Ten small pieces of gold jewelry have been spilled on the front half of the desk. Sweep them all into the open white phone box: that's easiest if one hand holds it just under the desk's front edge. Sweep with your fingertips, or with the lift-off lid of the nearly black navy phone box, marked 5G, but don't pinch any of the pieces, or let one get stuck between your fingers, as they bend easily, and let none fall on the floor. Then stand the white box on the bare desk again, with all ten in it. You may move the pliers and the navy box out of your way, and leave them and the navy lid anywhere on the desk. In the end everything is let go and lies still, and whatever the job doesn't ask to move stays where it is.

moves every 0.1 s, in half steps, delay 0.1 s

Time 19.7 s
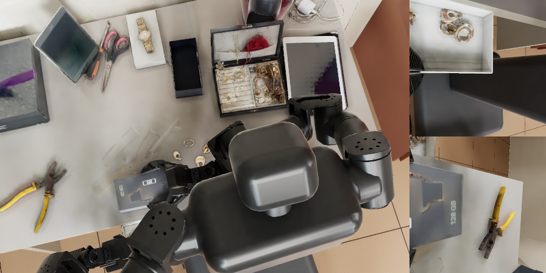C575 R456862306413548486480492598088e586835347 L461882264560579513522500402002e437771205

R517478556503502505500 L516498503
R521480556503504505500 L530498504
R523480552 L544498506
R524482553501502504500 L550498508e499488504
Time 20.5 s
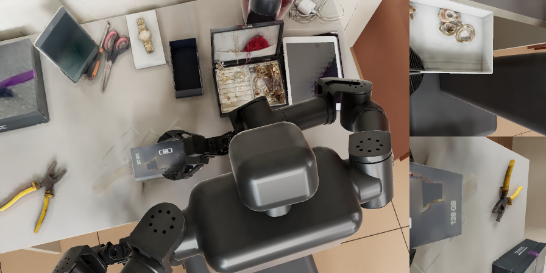C575 R467861329413548490483489598088e602828353 L475882268560579514523500403002e437770205

R523486550501504504500 L554498510
R524486548 L551496511
R524482553503502505500 L543496510e484500511
R523484556503502503500 L535498510e480500514
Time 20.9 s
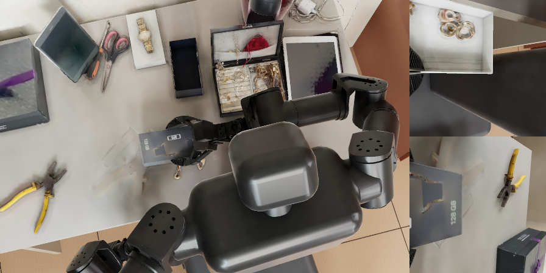C575 R473861339412547492485489598088e610825354 L484882270560579514523500403002e436771205

R524486554503502503500 L523498508
R523486556503504505500 L511496504
R514488534 L503496503
R511490529 L503498503
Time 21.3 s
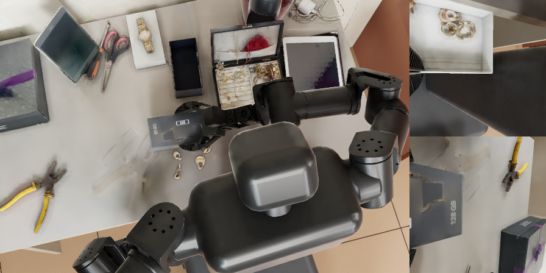C575 R478861349412547495487487598088e616822354 L487882270560579513522499403002e434771207

R511488529 L503498503
R514490539503502503500 L503498503
R506488521 L503498503
R504490514 L503498503
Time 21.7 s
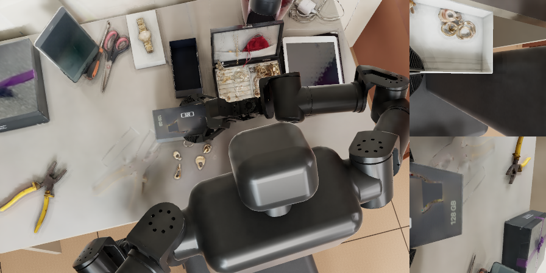C575 R481861354412547495488487598088e619820354 L487882270560579513522499403002e434771207

R504492514 L503498503
R507494517e509504492 L503498503
R504492514e507506492 L503498503
R503494509 L503498503
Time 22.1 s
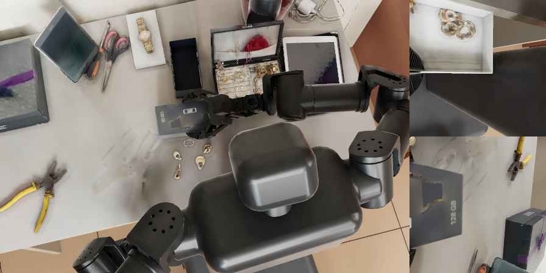C575 R483862356412547495487487598088e621820353 L487882270560579513522499403002e434771207

R503496509 L503498503
R503494509 L503498503
R504494508 L503498503
R499492504 L503498503
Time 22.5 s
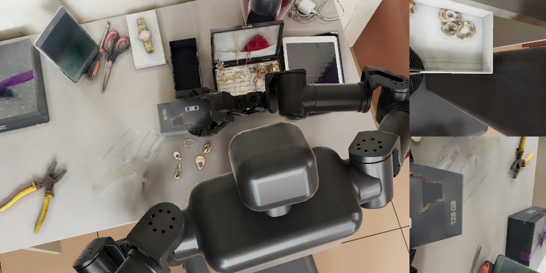C575 R484862358412547495488487598088e622820353 L487882270560579513522499403002e434771207

R497492501 L503498503
R496490499 L503498503
R494490498 L503498503
R494490498 L503498503
R495490496 L503498503
R497492497 L503498503
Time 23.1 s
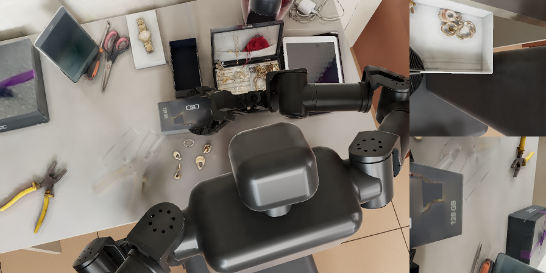C575 R484862359412546496488486598088e622820353 L487882270560579513522499403002e434771207

R497494497 L503498503
R499496497 L503498503
R499496497 L503498503
L503498503
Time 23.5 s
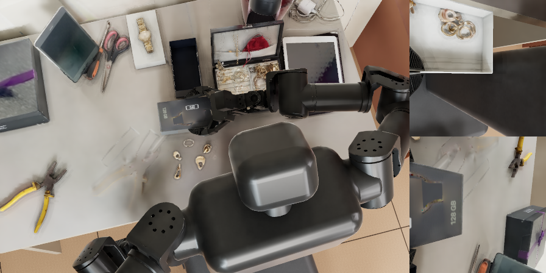C575 R484861359411546495488486598088e622820353 L487882270560579513522499403002e434771207

L503498503
L503498503
L503498503
R499520502503500499500 L503498503
R501542504505502497500 L503498503
R502544501 L503498503
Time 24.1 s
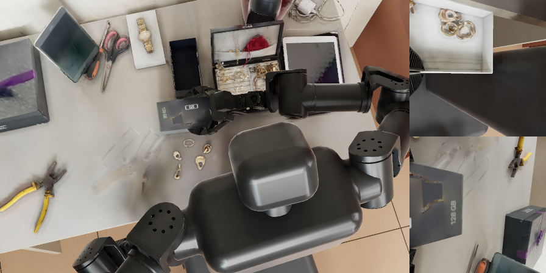C575 R484864359411546497488484598088e622820352 L487882270560579513522499403002e434771207

R503530497 L503498503
R504514489500504500500 L503498503
R508510477501506498500 L503498503
R510508457499512497500 L503498503
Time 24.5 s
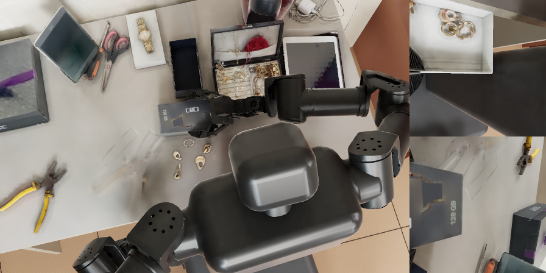C575 R484867357411546499491483598088e622823350 L487882270560579513522499403002e434771207

R513508448498520499500 L503498503
R510508438498522499500 L503498503
R509508436498522499500 L503498503
R505508434496522499500e491550451 L503498503
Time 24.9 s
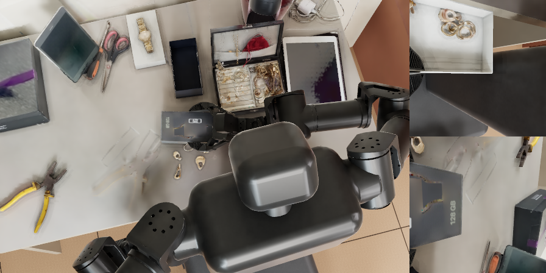C575 R486867348413546517510482598088e622829343 L487882270560579513522499403002e434771207

R503510434494522498500e485554444 L503498503
R500510437496518499500 L503498503
R498510436496512499500 L503498503
R494510437497502497500 L503498503
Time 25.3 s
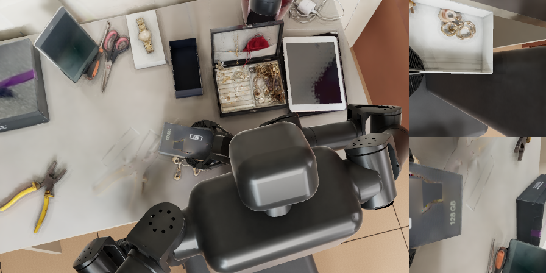C575 R485867338415545527522483596088e619836337 L487882270560579513522499403002e434771207

R489510437497494497500 L503498503
R487508445499490497500 L503498503
R489508450498488499500 L503498503
R492508461498488499500 L503498503
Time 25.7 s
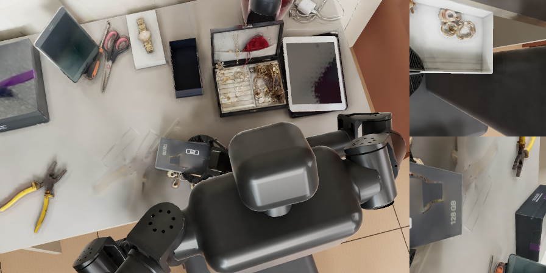C575 R482868326414546521516485598088e616839334 L487882270560579513522499403002e434771207

R493508472499488497500 L503498503
R493508477499486497500e494500504 L503498503
R496508482501486498500 L503498503
R498508489501490498500 L503498503
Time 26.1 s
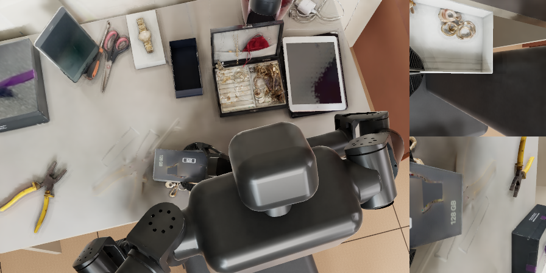C575 R481868322412546513507486599088e615839335 L487882270560579513522499403002e434771207

R497508491501492498500 L503498503
R497508491499492497500 L503498503
R498510493499494497500 L503498503
R500508494501494498500 L503498503
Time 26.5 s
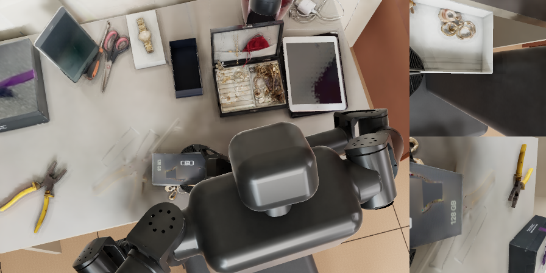C575 R480868320412546508502486599088e614838336 L487882270560579513522499403002e434771207

R501506492501494498500 L503498503
R502506494 L503498503
R503506499 L503498503
R503506499 L503498503
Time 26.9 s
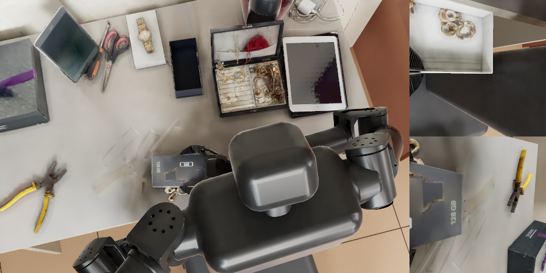C575 R480868319412546506500486599088e614838337 L487882270560579513522499403002e434771207

R503506499 L503498503
R503506499 L503498503
R503504499 L503498503
R503504499 L503498503
R503504499 L503498503
R501504498 L503498503
R501504498 L503498503
R503504499 L503498503
R503504499 L503498503
R503504499 L503498503
R500504494 L503498503
R499504489 L503498503
R499506478 L503498503
R498506468497498501500 L503498503
R494508456496488501500 L503498503
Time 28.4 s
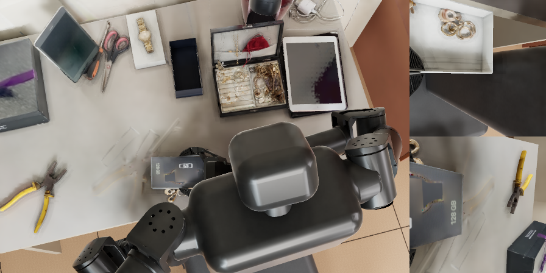C575 R479868316411546507500485599088e613838337 L487882270560579513522499403002e434771207

R489508450496478499500 L503498503
R491506459498476499500 L503498503
R493504464498476499500 L503498503
R496504467498480499490 L503498503
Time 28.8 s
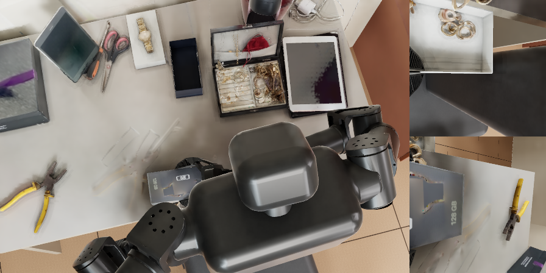C575 R477869306412546489482488598088e610838340 L487882270560579513522499403002e434771207

R498504470498482499490 L503498503
R500504468498488499504 L503498503
R504504470500492500500 L503498503
R503482484500496500490 L503498503
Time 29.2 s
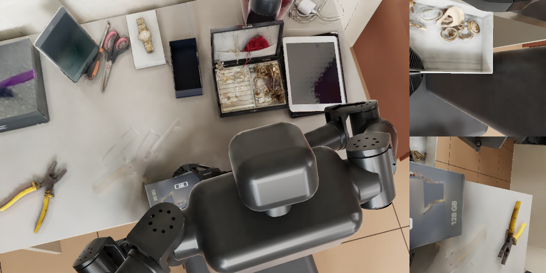C575 R477869301413546482474489596088e609837342 L487882270560579513522499403002e434771207

R501458503 L503498503
R493454533e503498503 L503498503
R487460551500504506504e510496501 L503498503
R494480536499506504500 L503498503
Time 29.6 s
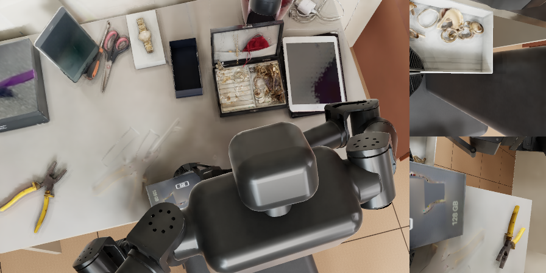C575 R478865304414548481473490596088e609836342 L487882270560579513522499403002e434771207

R494482532499504504490 L503498503
R495482534499504504490 L503498503
R492482542501506504504 L503498503
R494484525 L503498503
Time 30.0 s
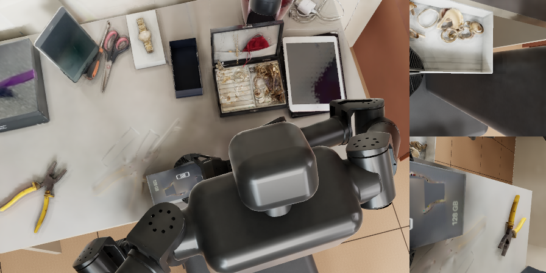C575 R479864310414548483476491597088e611835343 L487882270560579513522499403002e434771207

R493484521501502504490 L503498503
R493482521 L503498503
R492482525501504504504 L503498503
R493484521 L503498503
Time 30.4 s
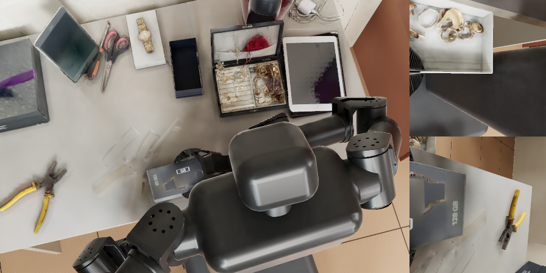C575 R479864312414548483476492597088e612834343 L487882270560579513522499403002e434771207

R493484521501502504490 L503498503
R494484519 L503498503
R493484521501502504504 L503498503
R492486516 L503498503
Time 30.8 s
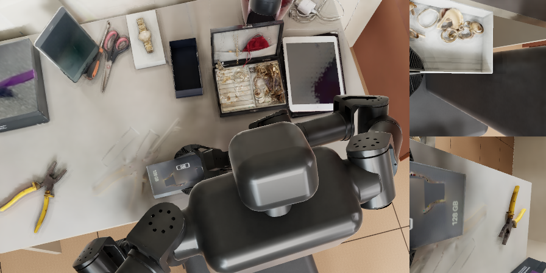C575 R479863315414548483477492597088e612834344 L487882270560579513522499403002e434771207

R494486513501502503490 L503498503
R494484506 L503498503
R492482506501502504504 L503498503
R491482503500502506500 L503498503
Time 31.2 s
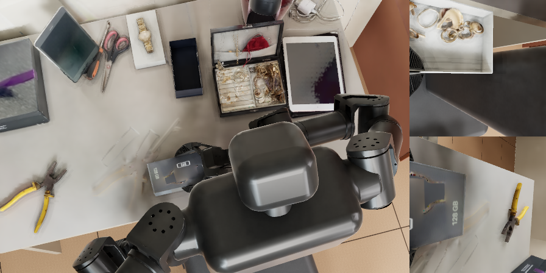C575 R479864316414549484478493597088e612834344 L487882270560579513522499403002e434771207

R492482504501500504490 L503498503
R496490501 L503498503
R496492501501500503504 L503498503
R497496501 L503498503
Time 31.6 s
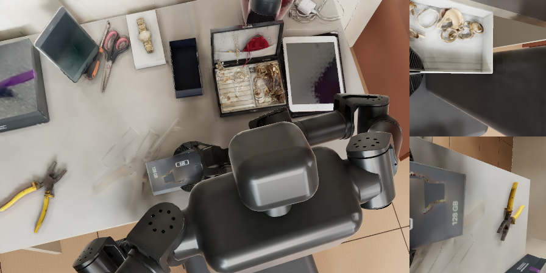C575 R478862317413547484478492597088e612833344 L487882270560579513522499403002e434771207

R500498500499500502490 L503498503
L503498503
R503504499500500500504 L503498503
L503498503
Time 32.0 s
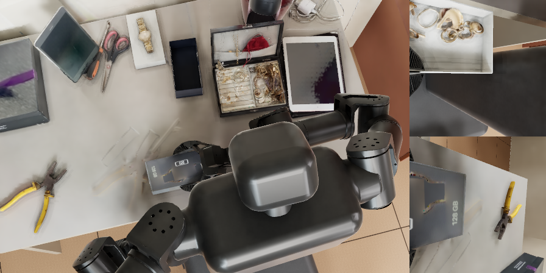C575 R478861317413546484478491597088e612833344 L487882270560579513522499403002e434771207

R500502500500500500490 L503498503
L503498503
R500500500500500500504 L503498503
R500502525501502498500 L499478489
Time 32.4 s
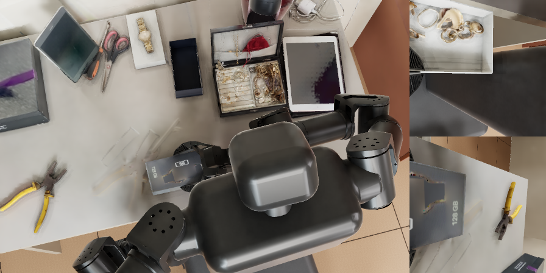C575 R478861316413546484478492597088e613833345 L487882270560579513522499403002e436769206

R500504549501504498490 L498458476
R501504566 L494440481
R500504561503504499504 L491434489
R500502544 L493452496e523450499
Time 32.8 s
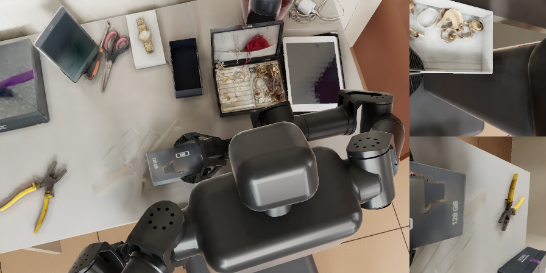C575 R478863326413548486480492598088e614831346 L486871269561578515523501403002e440763204

R499500546502504501490 L489478515e489482513
R500502555 L484492535
R500506568504504499504 L480498548
R500504568504506499500e504496501 L478502552
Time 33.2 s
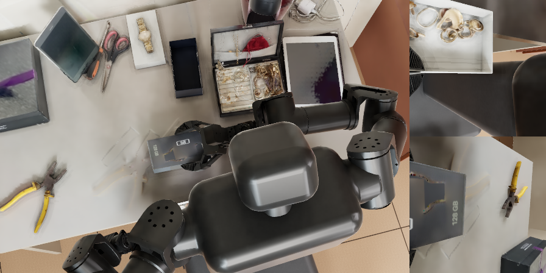C575 R478863335413548488481491598088e615830347 L483867276561578515523500403002e438762206

R499518561503506499490e502504494 L478504552
R500534551500506500490 L476504551
R501532528500504500504 L476506547e456520536
R501522511 L481506538e461512535
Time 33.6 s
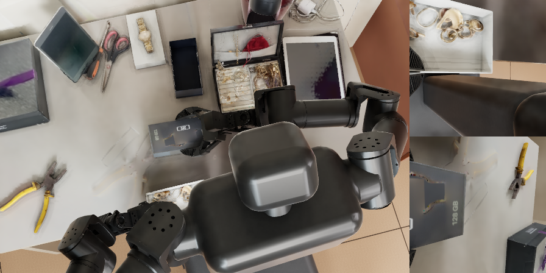C575 R478868345412548492485489598088e616830347 L479867288561578515523501403002e431768210

R500514500498500499490 L485506527
R500508500 L490506511
R499502497500500500504 L489512507
L492516506
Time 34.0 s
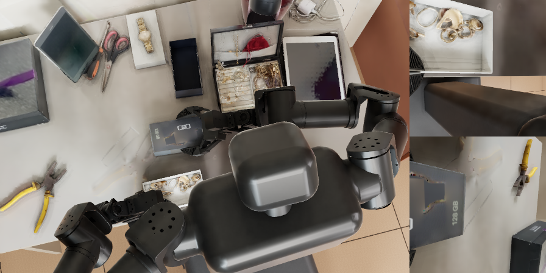C575 R478869346413548492485490598088e616830346 L477868293561578515523501403002e426771215

R499500497500500500490 L492518506
L495514503
R499500497500500500504 L494514500
L496514501
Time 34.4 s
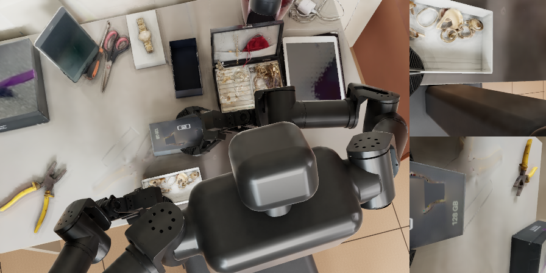C575 R478869345413548492485489598088e616830346 L476870295561578515523501403002e423772218

R501500498500500500490 L496512501
L497512497
R500500500500500500504 L496514492
L497512491
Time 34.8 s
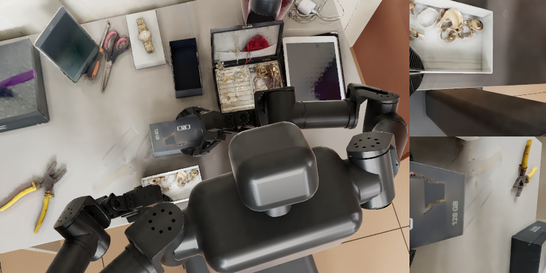C575 R478869345413548492485490598088e616830346 L476872296561578515523501403002e422773219

R499500502500500500490 L499508491
L501504492
R499500502500500500504 L499504491
L499504491
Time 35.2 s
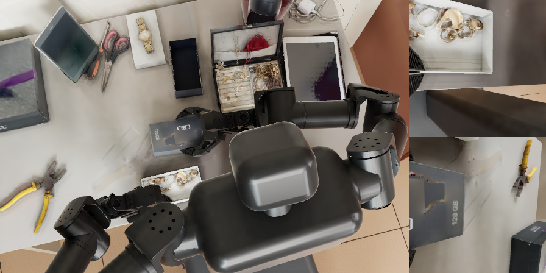C575 R478869345413548492485490598088e616830346 L476872296561578515523501403002e422774219

R499500502500500500490 L499504491
L498504493
R499500502500500500504 L499502496
R499500502
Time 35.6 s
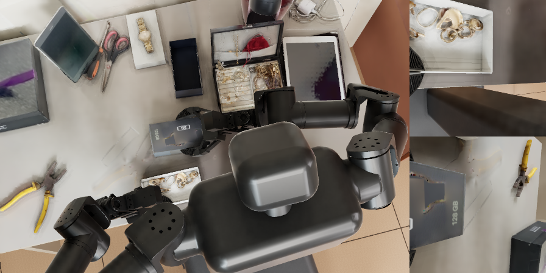C575 R478869345413548491485490598088e616830346 L475872295560578514522501403002e422774219

R501500503500500500490
R502500501
R502500501500500500504
R502500501500500500514 L500500500500500500525
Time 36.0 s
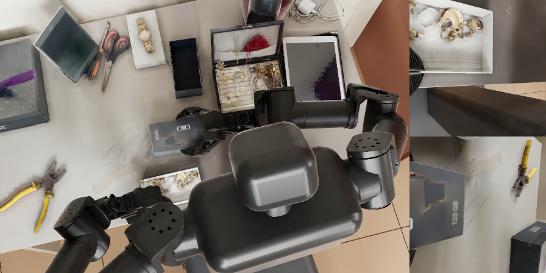C575 R478869345412548491485490598088e616830346 L475872295560578514522500403002e422774219

R500500500500500500506 L500500500500500500525
R500500500500500500505 L500500500500500500520
L500500500500500500508
hold
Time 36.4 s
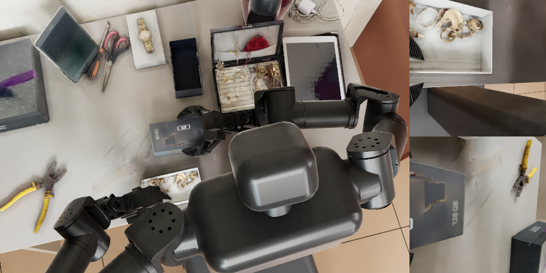C575 R478869345413548491485490598094e616830346 L476872295560578514522500403025e422773219

hold
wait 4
R502464501 L496468499
R506430502 L491434497
R527414507 L466426499
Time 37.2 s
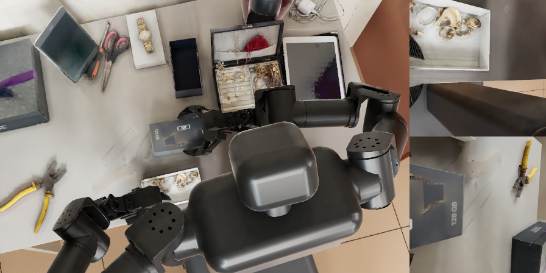C575 R479863345413548491485491598094e618828347 L475866294561578513522499403026e425771216

R552426509 L446436497
R563436513 L434444495e532468475
R560434510 L432446494e527468482
R536460506e532484492 L455470495
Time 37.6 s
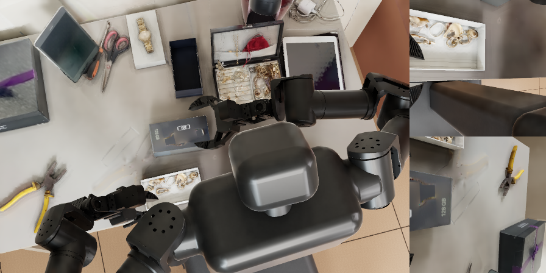C575 R490850347413548491485491598094e626822348 L465854292561578513522500402026e432766210

R510484501e509502492 L480492502
R500500494
R499498496
R499500496
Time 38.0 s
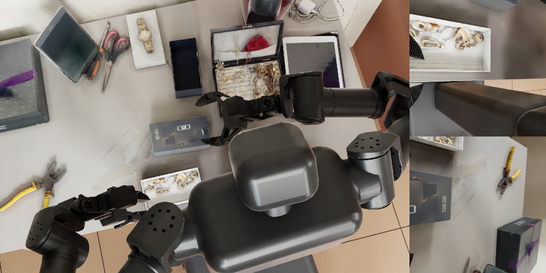C575 R492848348413548492485490598094e629820348 L462853292560578514522500403026e433765209

R499500496
hold
hold
hold
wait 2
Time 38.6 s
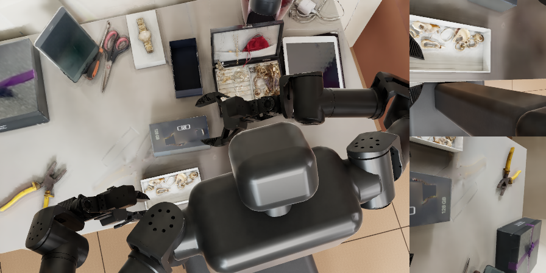C575 R492848347413548491485490598094e629820348 L462853292560578514522500403026e433765209

hold
hold
hold
hold
